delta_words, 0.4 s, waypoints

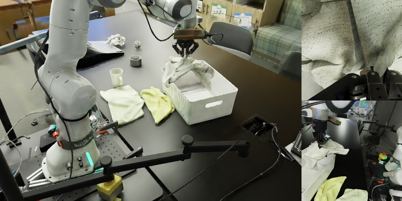R 167 557 1145, 3 100 3, -100 3 7, 8. Camera 879, 0 58 82, 100 0 0

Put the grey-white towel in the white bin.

R right 46 down 6 away 84 tipnear 1 ccw 24 tipright 1 close 8
